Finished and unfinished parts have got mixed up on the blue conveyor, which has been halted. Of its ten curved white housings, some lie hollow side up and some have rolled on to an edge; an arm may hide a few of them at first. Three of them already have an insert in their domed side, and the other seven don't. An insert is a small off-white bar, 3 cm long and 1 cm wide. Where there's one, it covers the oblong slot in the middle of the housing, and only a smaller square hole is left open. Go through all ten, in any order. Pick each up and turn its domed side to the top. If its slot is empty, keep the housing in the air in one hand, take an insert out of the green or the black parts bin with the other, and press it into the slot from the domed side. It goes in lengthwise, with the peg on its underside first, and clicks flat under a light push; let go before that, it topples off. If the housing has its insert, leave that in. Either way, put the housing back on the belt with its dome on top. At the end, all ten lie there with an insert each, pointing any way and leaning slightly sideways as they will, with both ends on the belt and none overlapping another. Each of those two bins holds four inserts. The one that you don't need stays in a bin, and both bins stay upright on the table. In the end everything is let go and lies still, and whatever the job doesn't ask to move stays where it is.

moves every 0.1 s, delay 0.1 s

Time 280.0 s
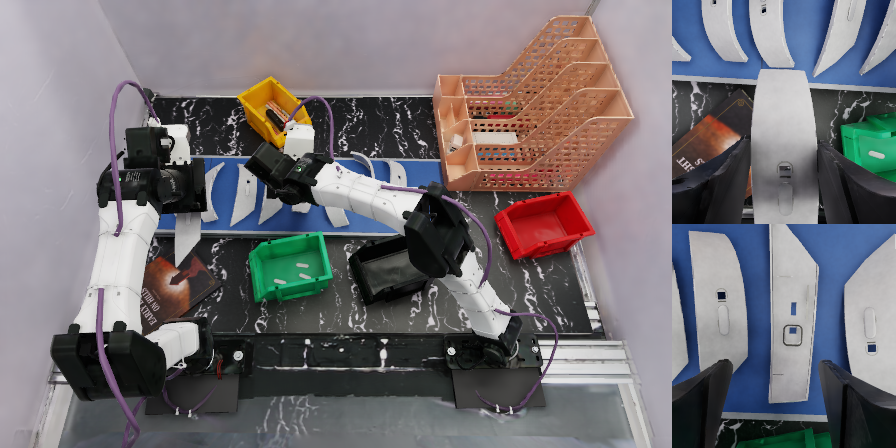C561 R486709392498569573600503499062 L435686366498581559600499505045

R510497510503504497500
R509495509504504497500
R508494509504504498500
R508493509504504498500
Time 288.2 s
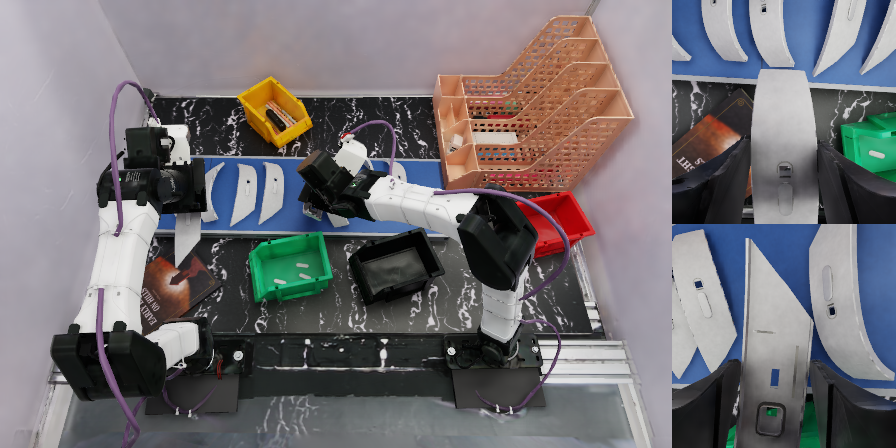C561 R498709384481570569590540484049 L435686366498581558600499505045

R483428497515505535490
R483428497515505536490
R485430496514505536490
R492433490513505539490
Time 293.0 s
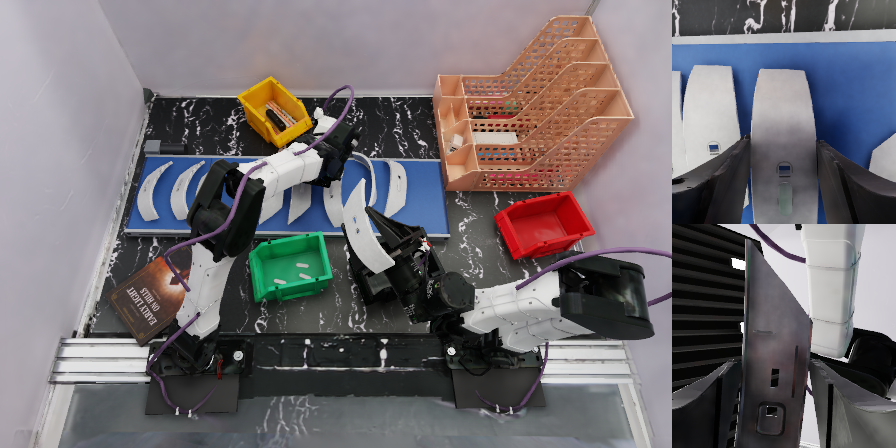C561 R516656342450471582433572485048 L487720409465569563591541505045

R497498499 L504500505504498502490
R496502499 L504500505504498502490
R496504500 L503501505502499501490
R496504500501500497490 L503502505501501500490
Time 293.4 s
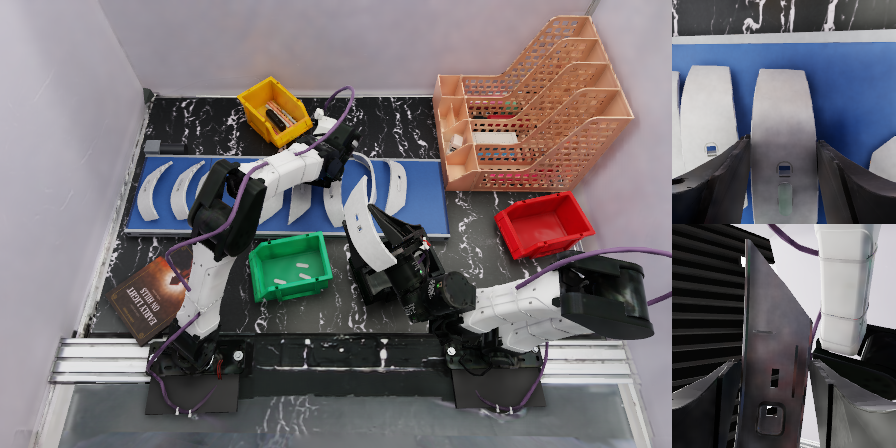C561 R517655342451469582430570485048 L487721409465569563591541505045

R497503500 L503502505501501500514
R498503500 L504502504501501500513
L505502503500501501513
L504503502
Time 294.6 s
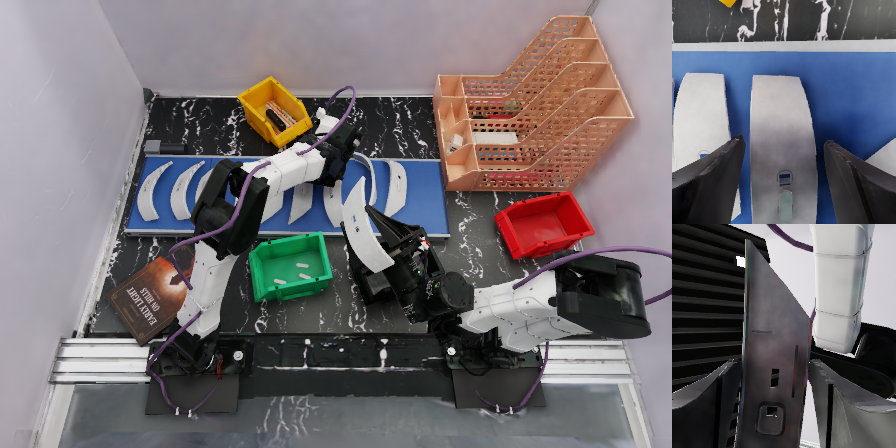C561 R516655342451469581432572486048 L488721410466569564591541505057

hold
L500497499
L502494499501499500500
L504484498
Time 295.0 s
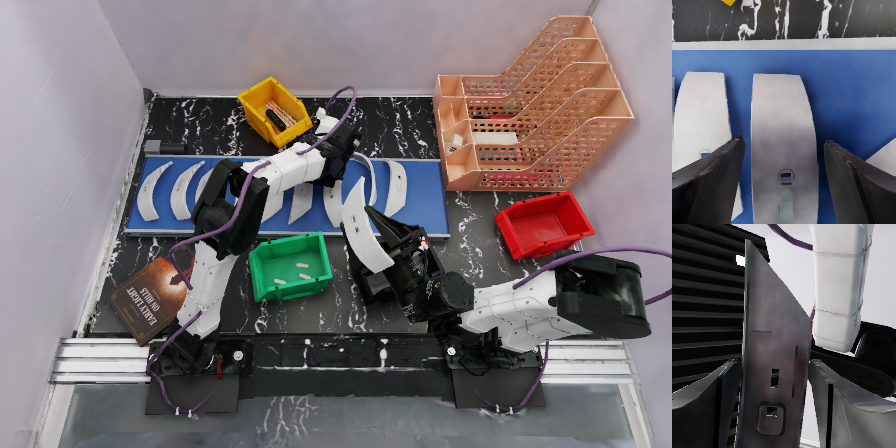C561 R516655341450469581432572486048 L488721410465569564591541505057

L506476497502499499500
L507468493499504499500
L507463488495508498500
L502459481493513497500
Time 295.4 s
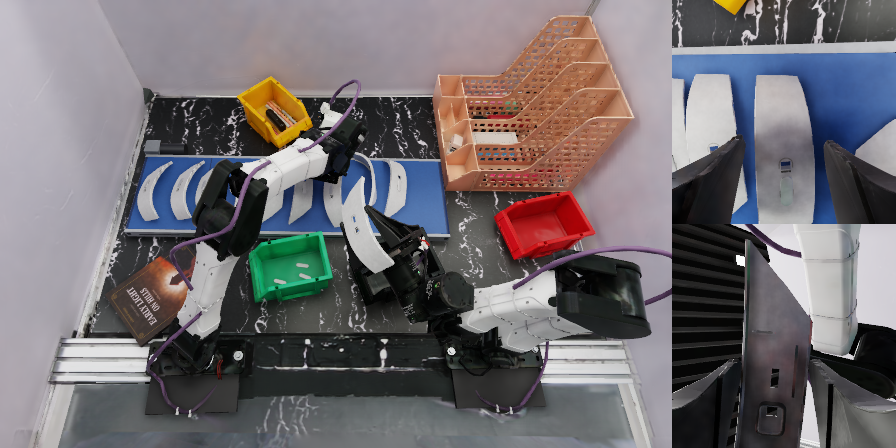C561 R516655341450469581432572486048 L490717410466569564591542503057

L500453476492516495500
L495453471493519494494
L491460467494520494494
L491477462491523495492
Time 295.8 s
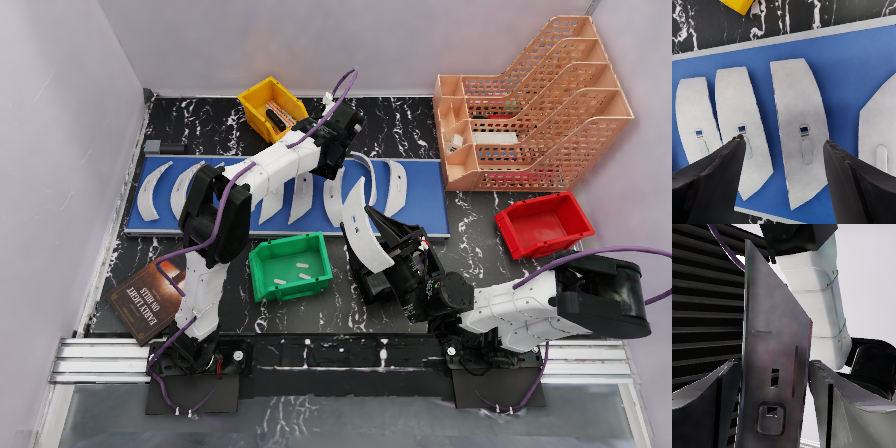C561 R516655341450469581432572486048 L490705405475573564591541489054

L495488462489526495500
L499494465489528494494
L500496466489529494500
L501497467490529493494
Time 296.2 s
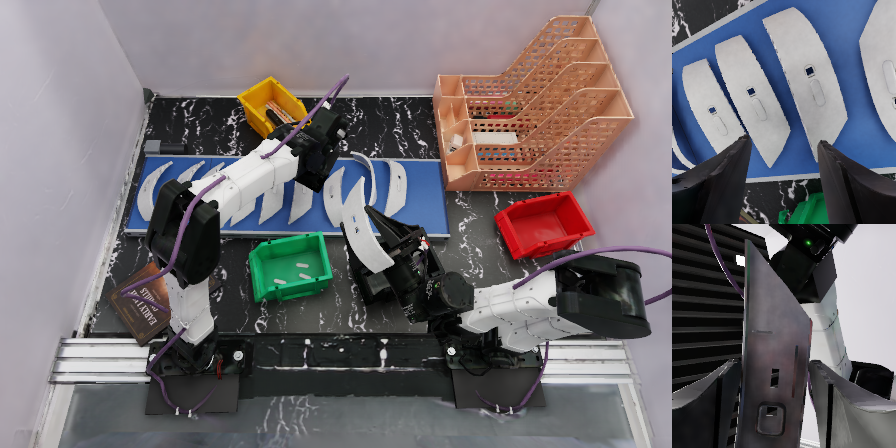C561 R516655341450469581432572486048 L487701394489580559586538465047

L502497468491529492500
L502499467491529491494
L502500466491529490500
L502500465491530490494
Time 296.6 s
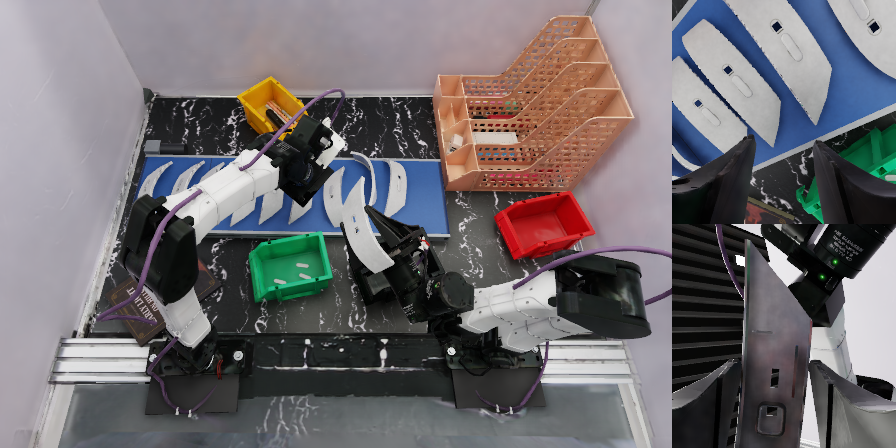C561 R516655341450469581432572486048 L485701384505586551575530441040

L502499464492530490500
L502499462492530490494
L501500458491531490500
L499501455491531490494
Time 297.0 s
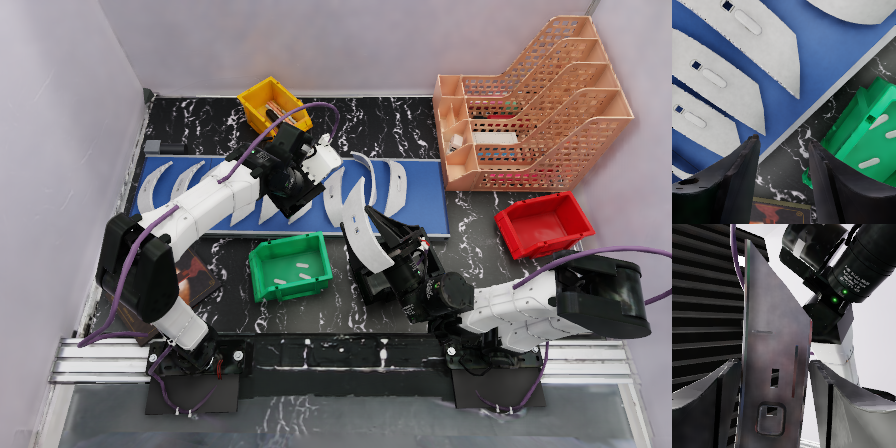C561 R516655341450469581432572486048 L483701375521589541559522422034

L498502454490531490500
L498503452490531490494
L499503451490532490500
L499506449490532490493
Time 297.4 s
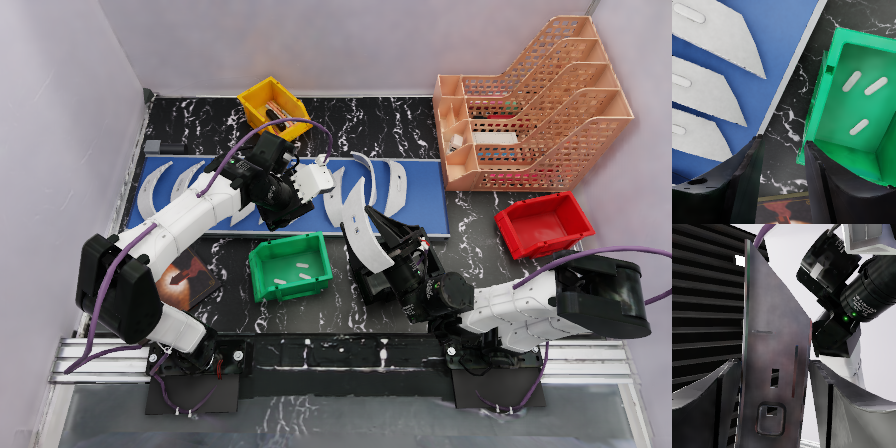C561 R516655341450469581432572486048 L481701365534590528537514408027

L499506448490532490500
L501505459492524491500
L502506463492521491500
L502507466492519491500
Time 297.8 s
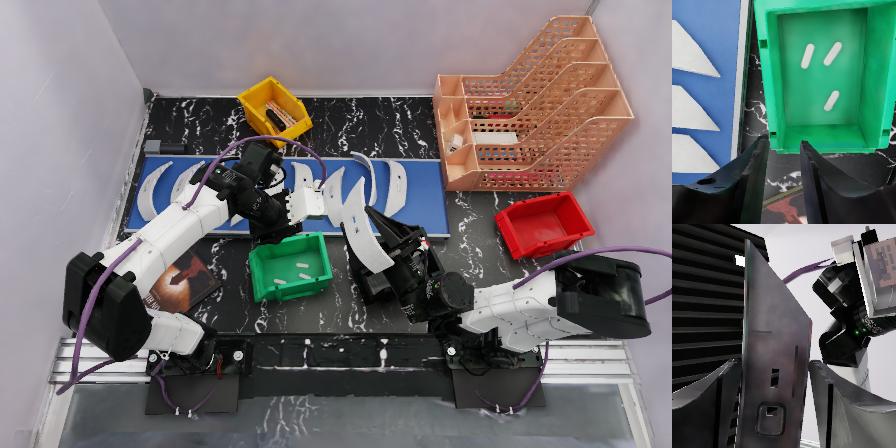C561 R516655341450469581432572486048 L479702355542590513514508401022

L501509466492518491500
L502509468492515491500
L503509472493512491500
L504508476493510491500
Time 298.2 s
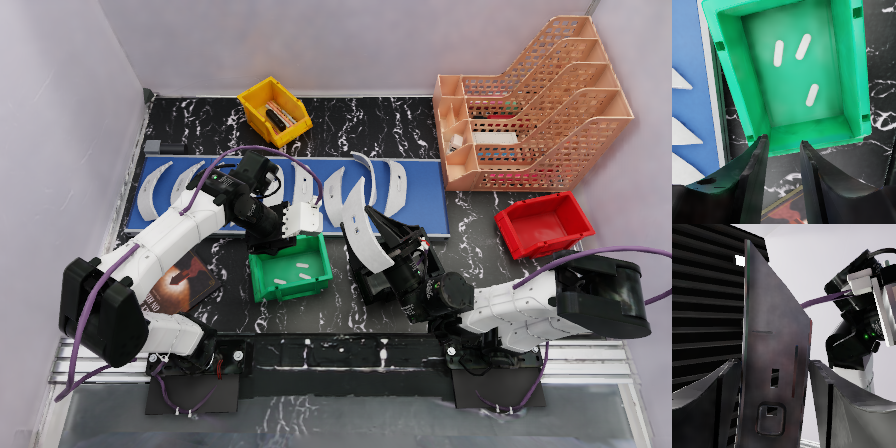C561 R516655341450469581432572486048 L478704349545589503499504400022

L504508479494508492500
L505506481494506492500
L505507483495505492500
L505507485495504492500
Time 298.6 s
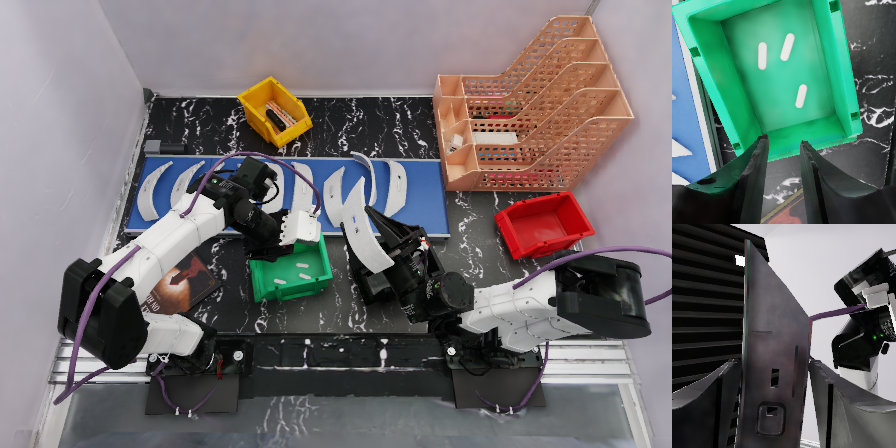C561 R516655341450469581432572486048 L478706347546589498493502400022

L506507486495503492500
L506504489496502492500
L507502490497502492500
L507501490497501492500
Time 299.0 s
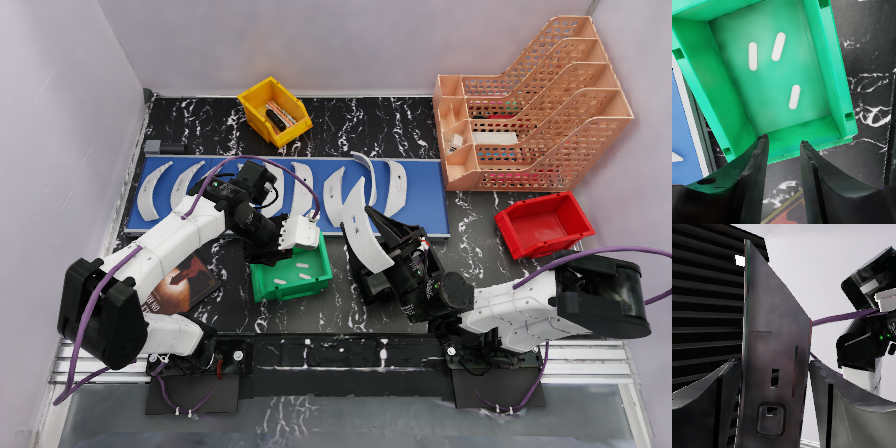C561 R516655341450469581432572486048 L477708345546589496491500400022

L507501490497501492500
L507500490496501492500
L507500490496501492500
L506499491497501493500
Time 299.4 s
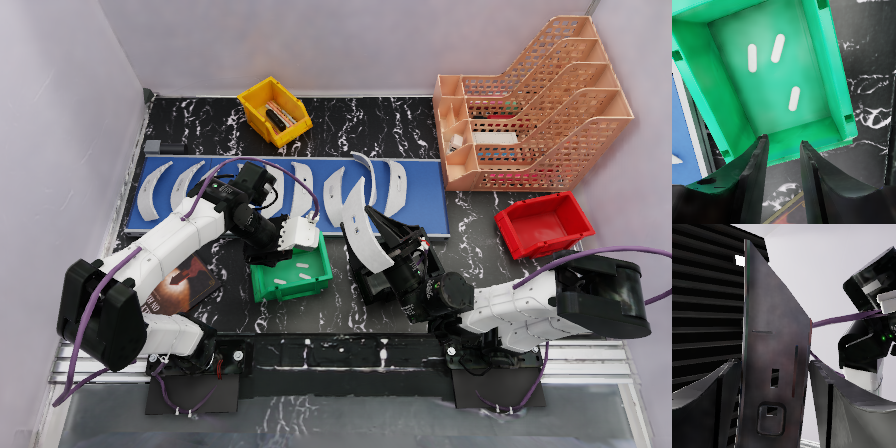C561 R516655341450469581432572486048 L477709345547588496491500400022

L506499493497501495500
L505498496498501496500
L503499498
hold
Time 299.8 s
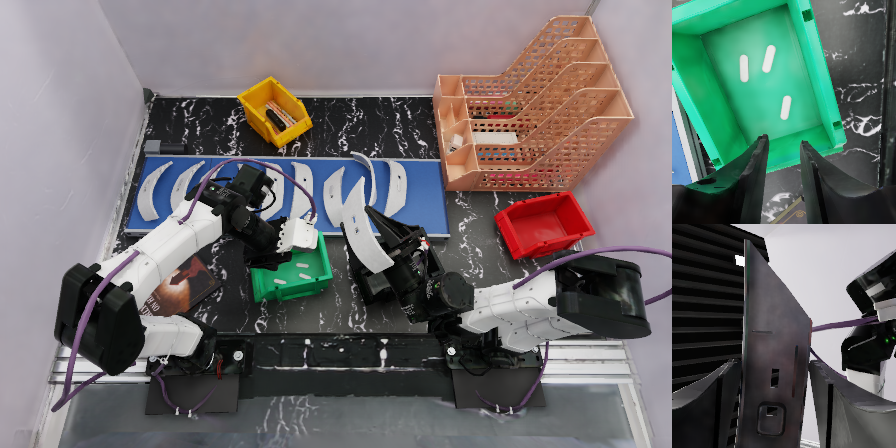C561 R516655341450469581432572486048 L479708343551586494491498400022

hold
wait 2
L498508501500499504500
L497515501500498506500
L497529501499498509500
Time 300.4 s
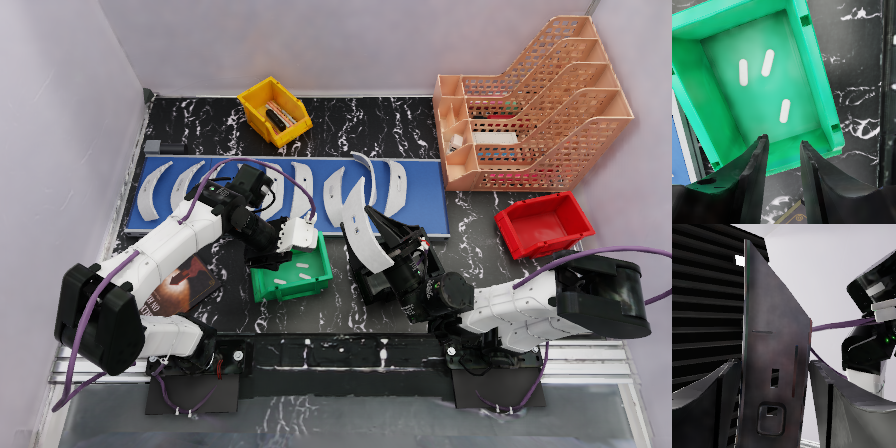C561 R516655341450469581432572486048 L479708343553585493490498400022

L497539501499498511500
L497533502499498510500
L497529505501498507500
L498524508503498505500
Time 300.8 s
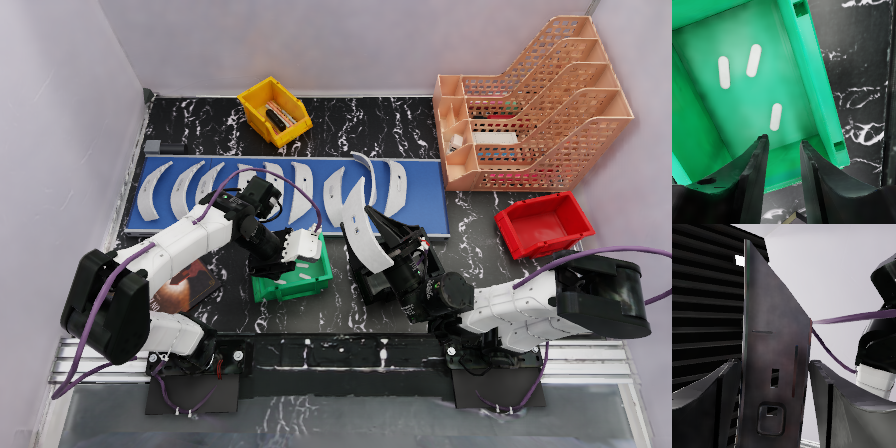C561 R516655341450469581432572486048 L479717341547587490490494401022

L498525507503498505500
L498525505502498505500
L498520506502498504500
L498517506502498504500
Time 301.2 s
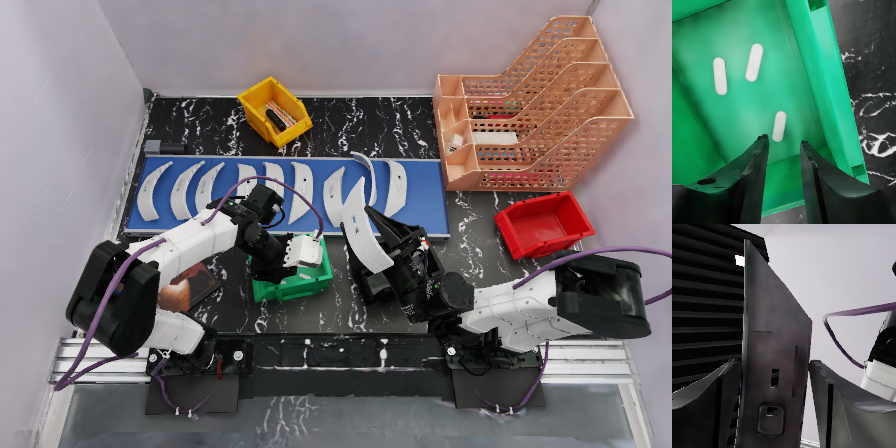C561 R516655341450469581432572486048 L479725342546588490490494401022

L498514506502498504500
L497514505502499504500
L497511504502499504500
L498511502501499502500
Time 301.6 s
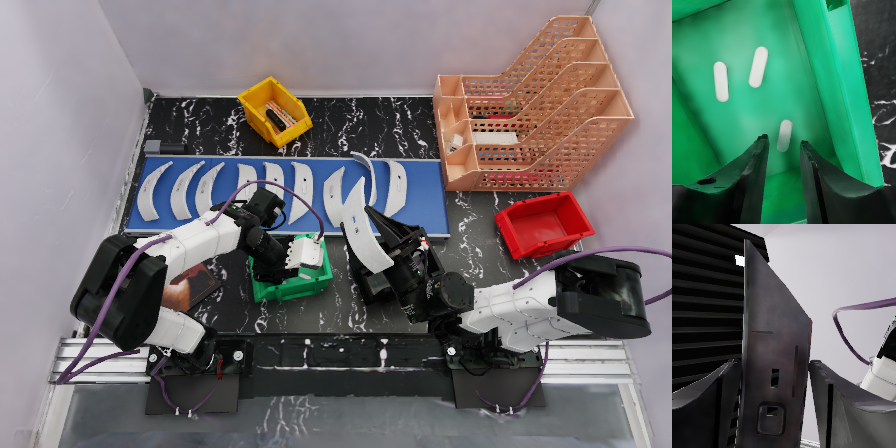C561 R516656341450469581432572486048 L479728343546588491490495401022

L500511501500500501500
L499510500
L500507500
L500504500
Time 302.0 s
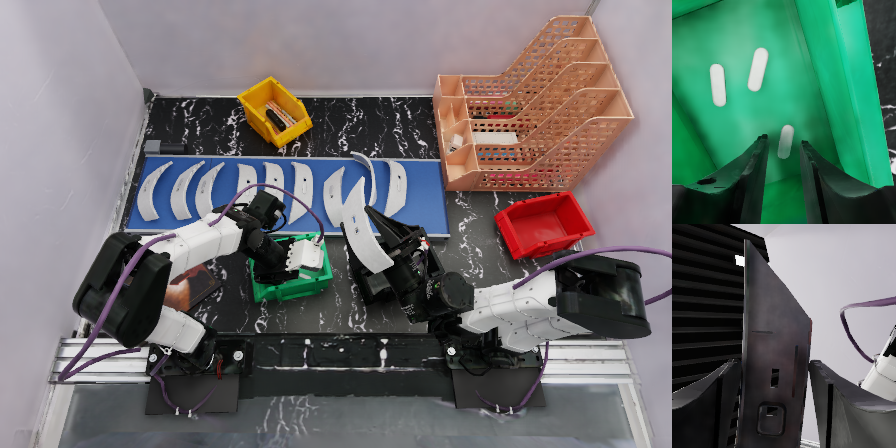C561 R516656341450469581432572486048 L479730343546588492490496401022

L500503500
L499503499
L499503499
L499503499
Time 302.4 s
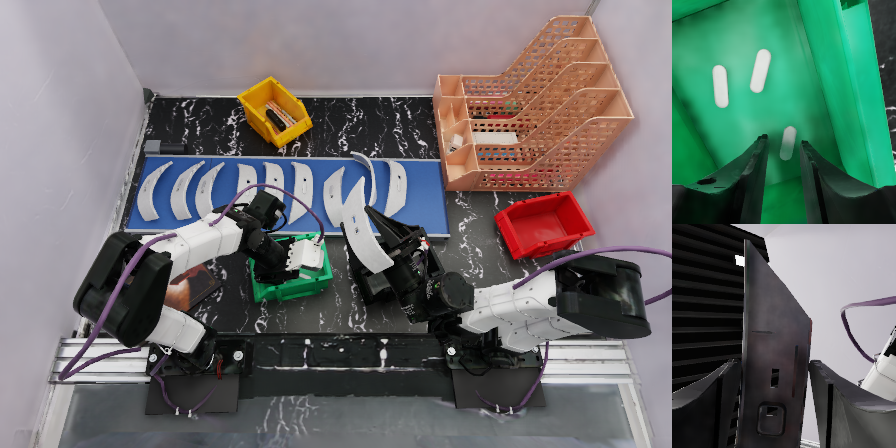C561 R516656341450469581432572486048 L479730343547588492490496401022

L499503499
hold
hold
hold
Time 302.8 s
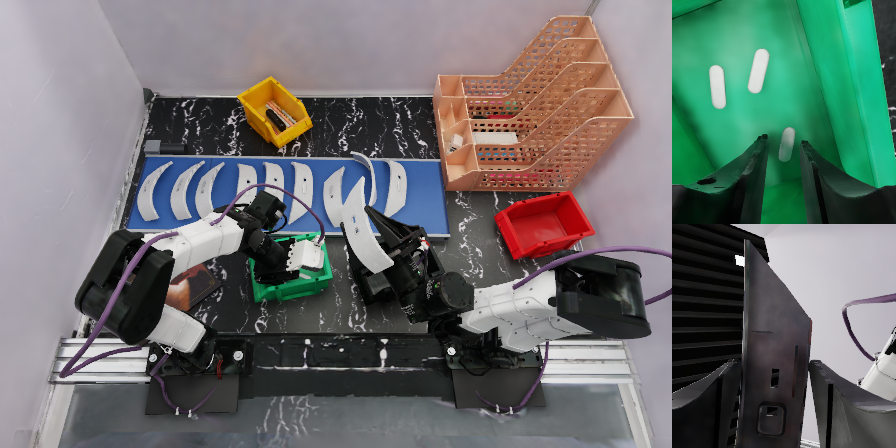C561 R516656341450469581432572486048 L479731343546588491490495401022

L498502500
L498503500
L498506500
L498507500
L499507501
L499507502
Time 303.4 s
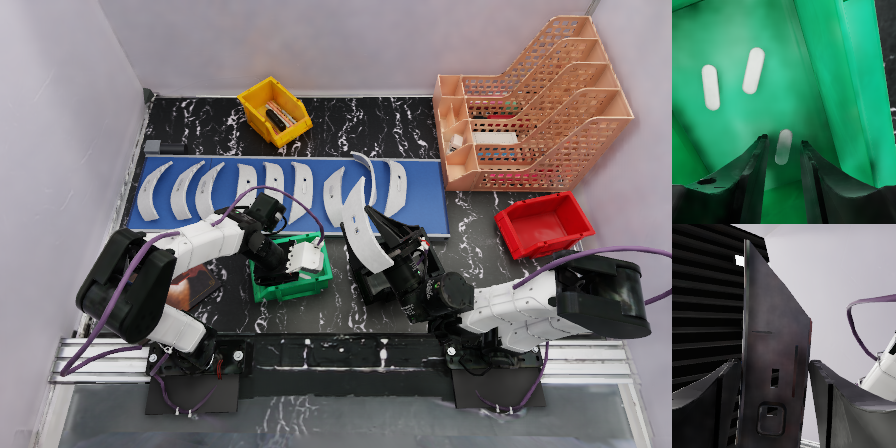C561 R516656341450469581432572486048 L479732342546588491490495401022

L500506501
L499506501
L500506501501500500493
L499506502501500500493
L499506500500500500492
L499505498
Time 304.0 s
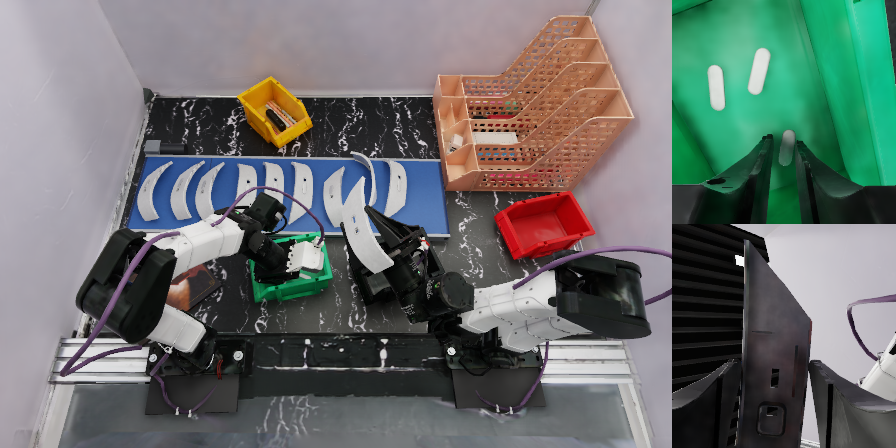C561 R516656341450469581432572486048 L479733343546588492490496401014

L499505498499500501495
L498505497
L498505497
L498505496
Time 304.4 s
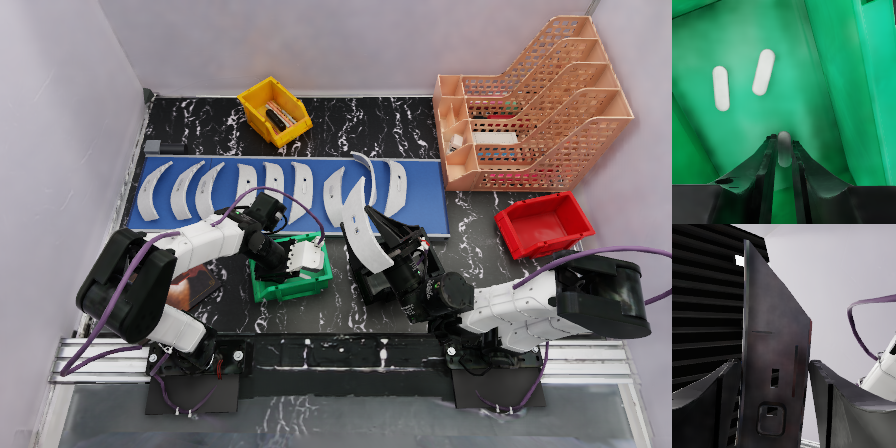C561 R516656341450469581432572486048 L479733344546588493490497401009

L498505496
L498504496
L498504496498500501490
L498504496498500501490
L498502495498500501492
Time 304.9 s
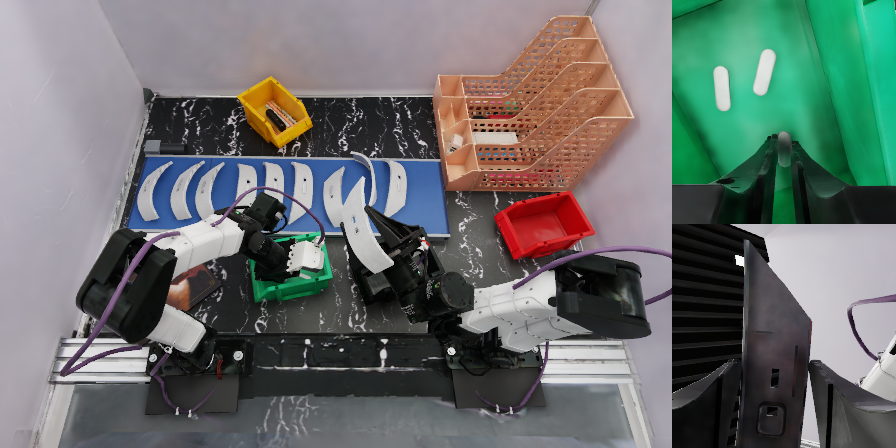C561 R516656341450469581432572486048 L479733344546588493490497400008

L499499496498500501492
L500490496498500501492
L500480496
L501464497
L503448499
L504436503
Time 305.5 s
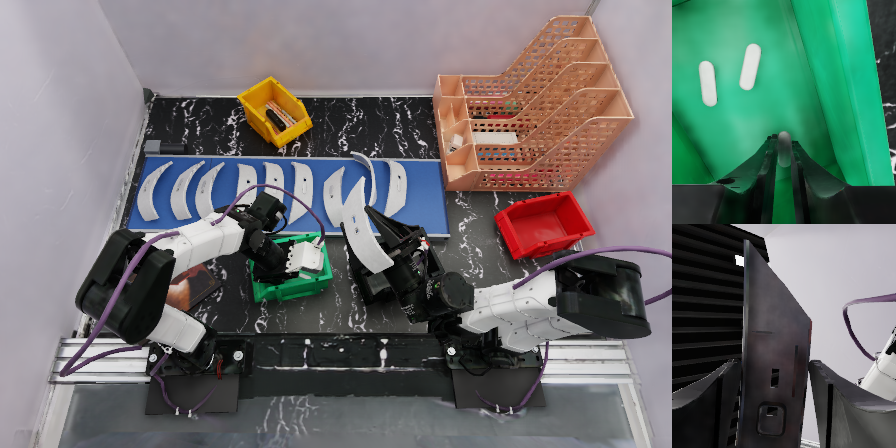C561 R516656341450469581432572486048 L478732342544589490490493401008

L502433501
L498447495
L496459492
L496474491
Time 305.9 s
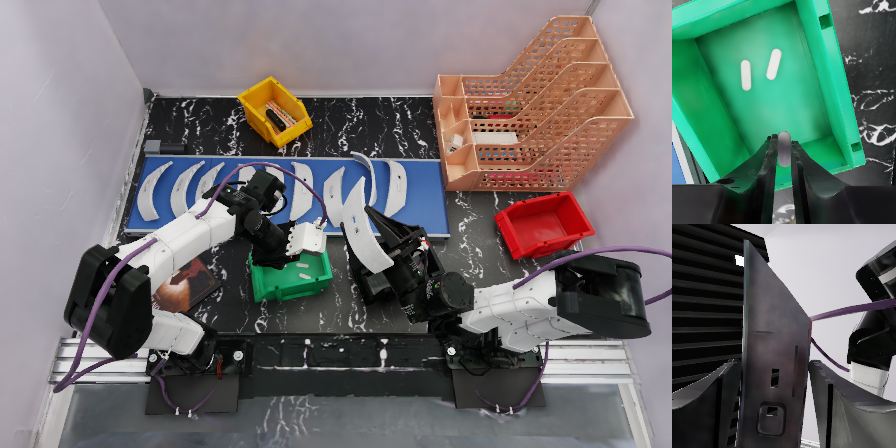C561 R516656341450469581432572486048 L480714345546588493490497401008

L497481494
L499484497
L501484500
L502484502503499498492
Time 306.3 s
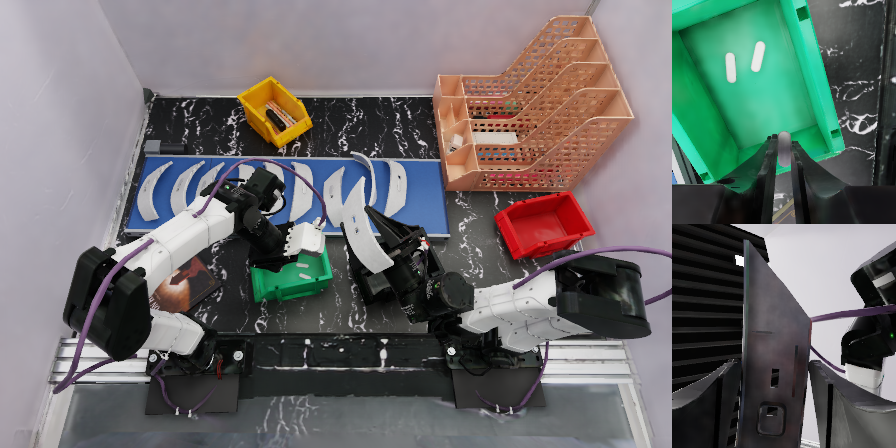C561 R516656341450469581432572486048 L479713342544589489490493401008

L502484503503499498492
L502486503503499498492
L501491502
L500497500
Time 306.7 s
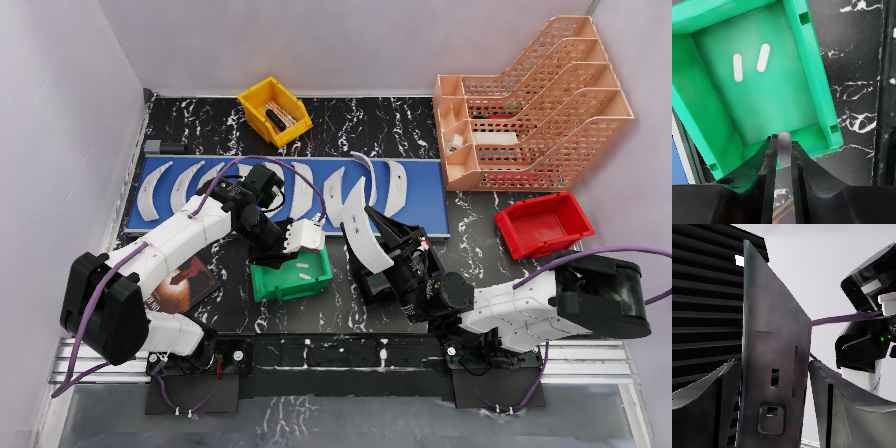C561 R516656341450469581432572486048 L480709343546589492490495401008

hold
hold
hold
hold
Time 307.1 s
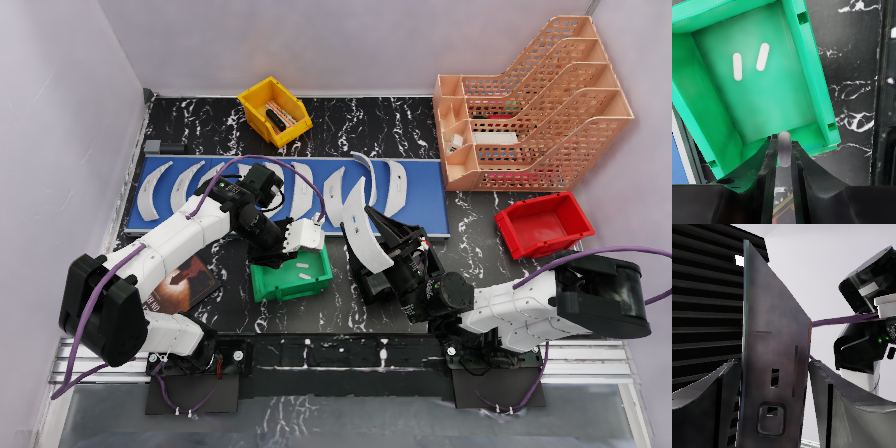C561 R516656341450469581432572486048 L479708342546589491491495401008

L499499500500498499492
L498497499499497498492
L496493497497492496492
L495488493495487494492
L494483491493481491492
L496480488490478489492
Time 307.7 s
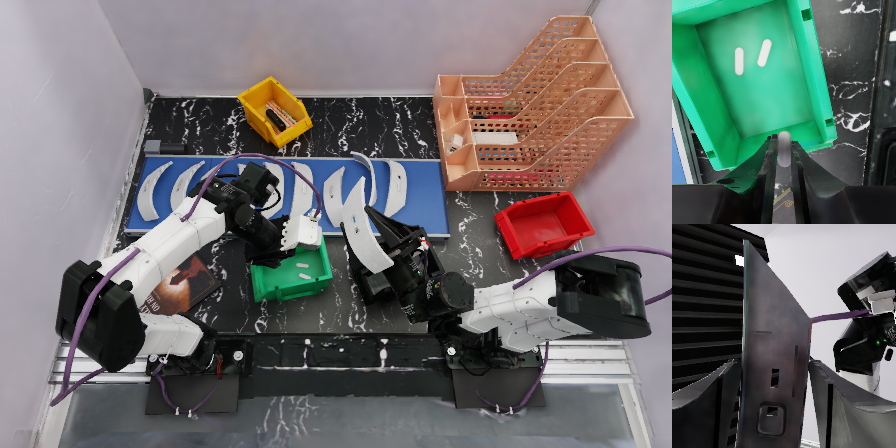C561 R516656341450469581432572486048 L479707342547588494496495400008

L500477486487477489492
L504477486485476489492
L509472489484476489492
L513467493485475489492
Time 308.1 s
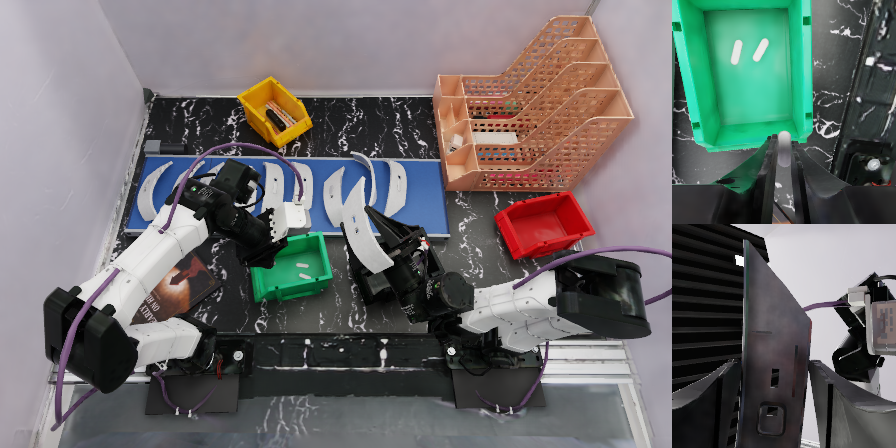C561 R516656341450469581432572486048 L477701340554584499517488402008

L517463496485474490492
L519462496484474491492
L522462496483474491492
L524462497482474491492
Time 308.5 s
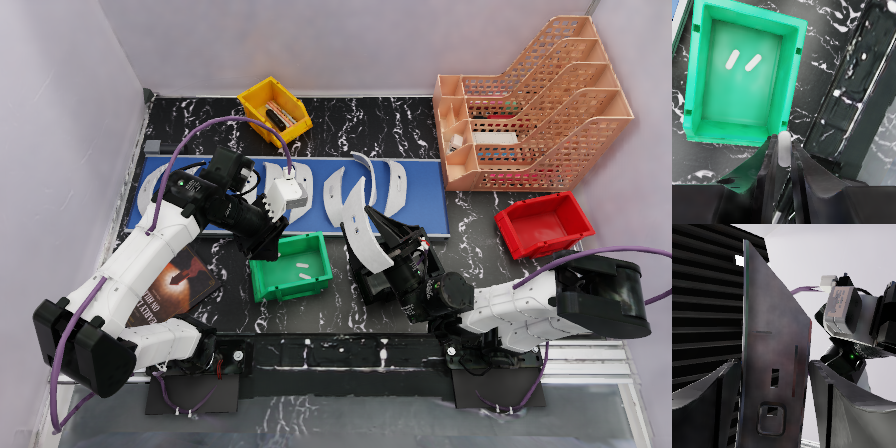C561 R516656341450469581432572486048 L480690340560580506540476411008

L524464498482474492492
L524466500481473492492
L522468501481473493492
L519470503482473493492
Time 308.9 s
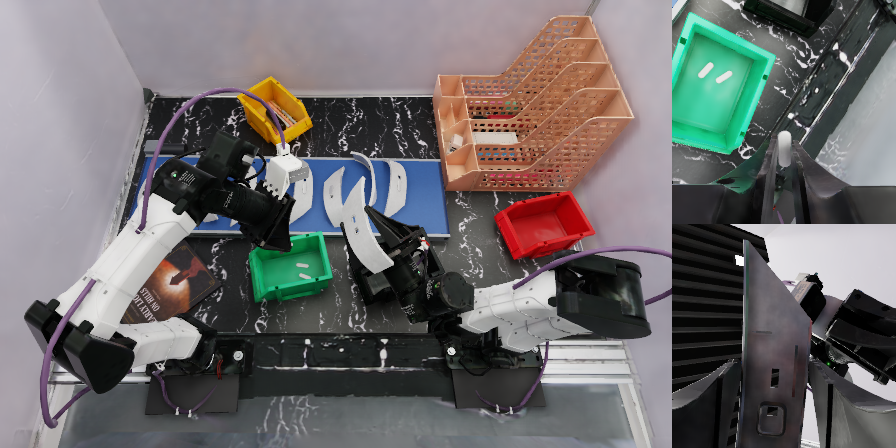C561 R516656341450469581432572486048 L488676339566575510558459429008

L516471504483473493492
L515473505484473493492
L513473505484473493492
L512473506484473492492
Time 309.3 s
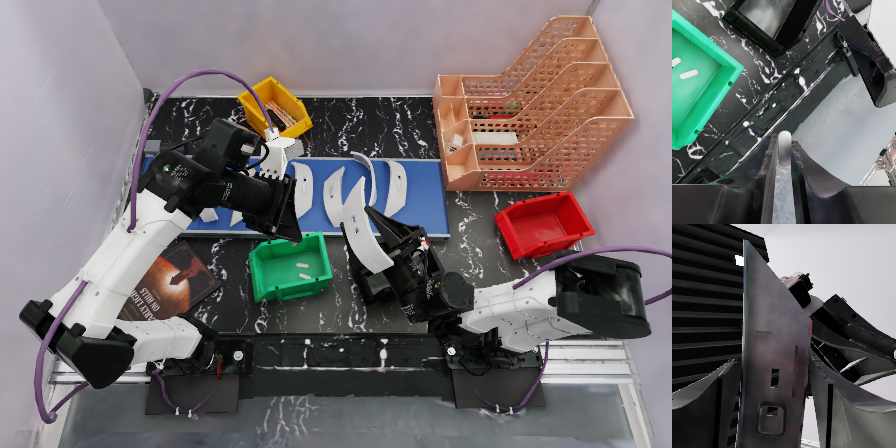C561 R516656341450469581432572486048 L492667339568572515567447449008

L511473508484473492492
L511472508485473492492
L512471509485473492492
L513471509485473492492
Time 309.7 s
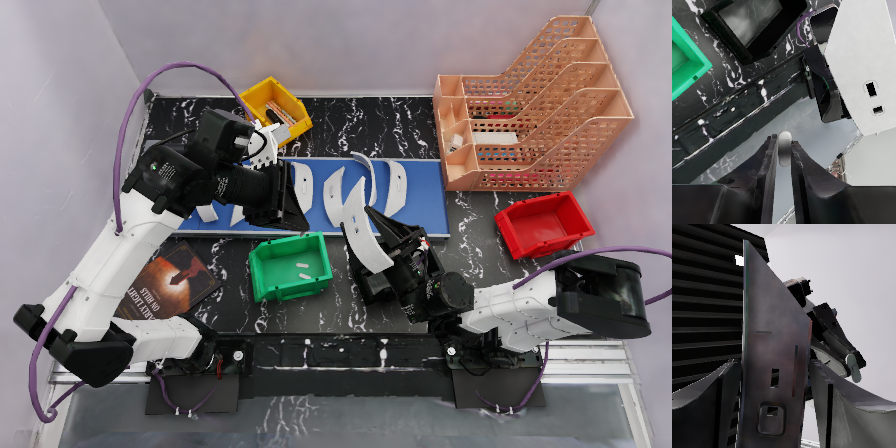C561 R516656341450469581432572486048 L495658339569569522572435475008

L514473511485474492492
L515476511485475493492
L518485511488478494492
L520493510490482495492
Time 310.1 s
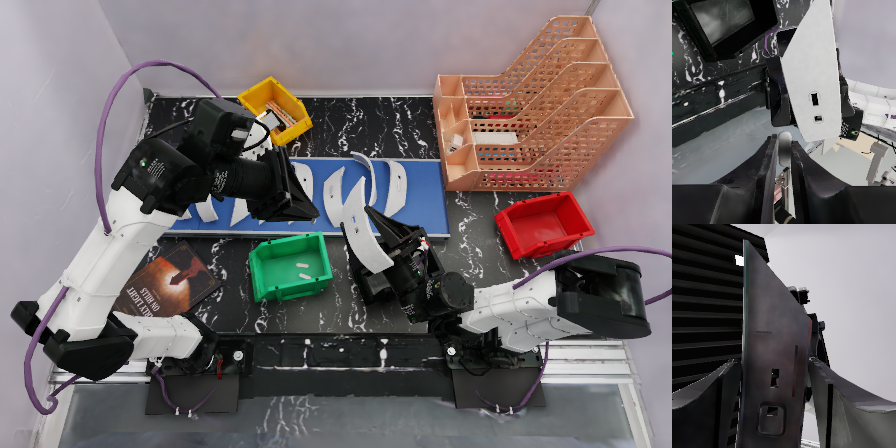C561 R516656341450469581432572486048 L500647339569566528568427503008

L515500510494486497492
L514503513498490497492
L514505514501493498492
L515507513502495498492
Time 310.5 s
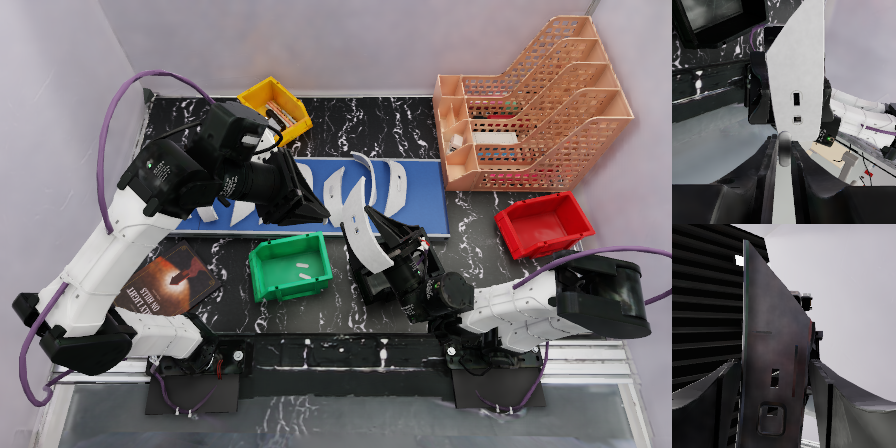C561 R516656341450469581432572486048 L503646337568567529566426516008

L514509512502496499492
L513509511502497499492
L512509512503497499492
L513510511503497499492
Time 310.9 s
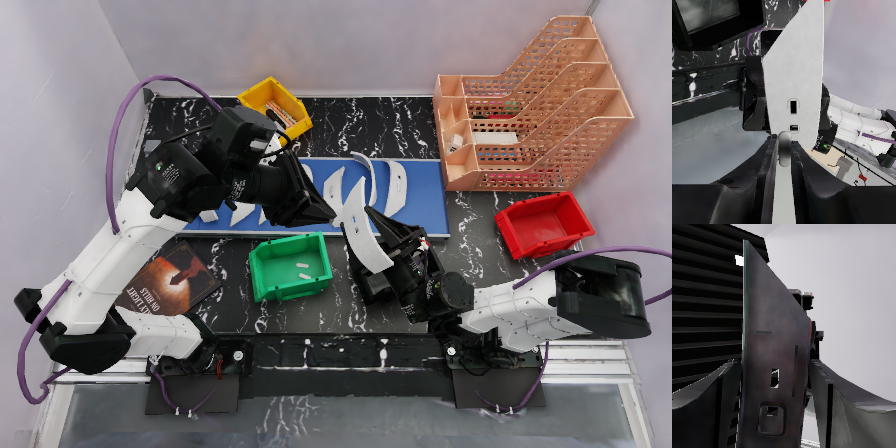C561 R516656341450469581432572486048 L506648338568567530565426519008

L511508511503498499492
L509505511504498499492
L507502511504498499492
L506503511504498499492
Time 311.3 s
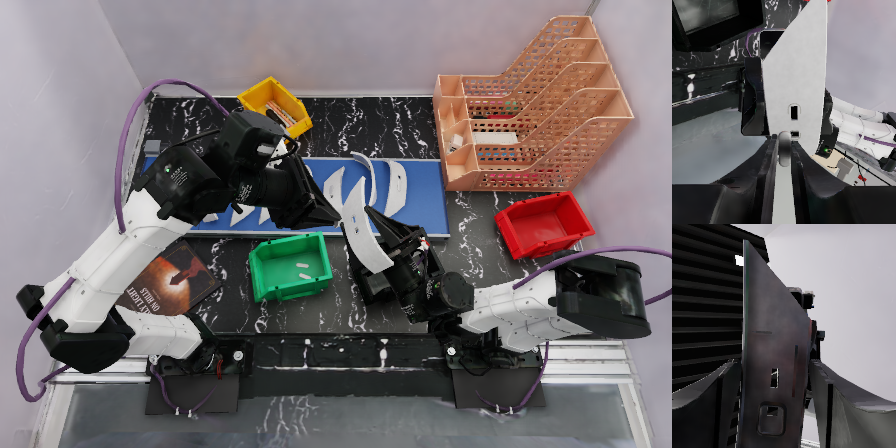C561 R516656341450469581432572486048 L507649338568567530565426519008

L505503511503498499492
L505504510503499499492
L505503508
L504502506
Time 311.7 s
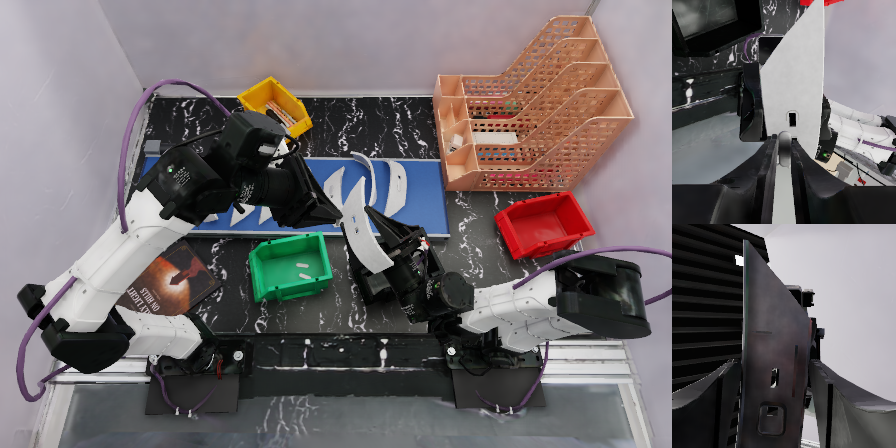C561 R516656341450469581432572486048 L508650339568566532564426519008

L503500504
L501501502
hold
L500502500
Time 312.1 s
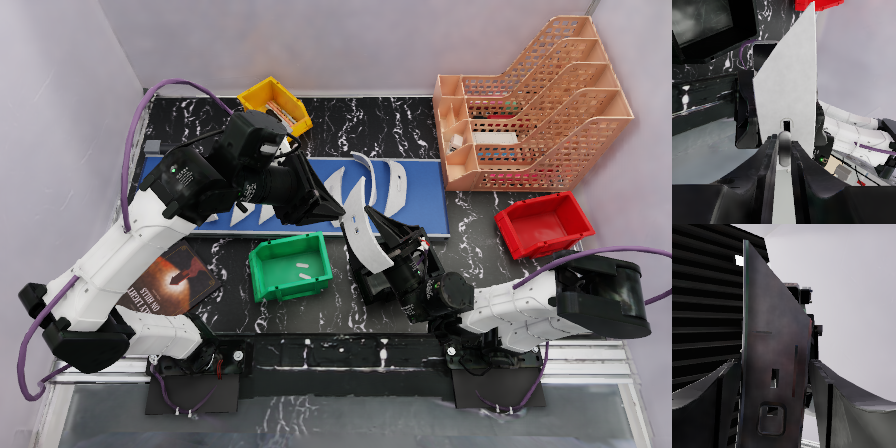C561 R516656341450469581432572486048 L509649340568565533563424518008

L499502499
hold
hold
hold
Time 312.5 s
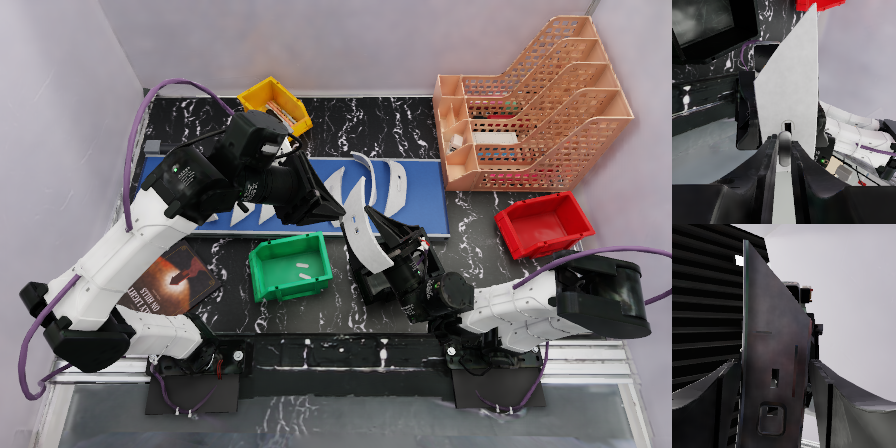C561 R516656341450469581432572486048 L509650340568565533563425518008

hold
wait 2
L502502499499498501492
L505504499499496501492
L507505500499495502492
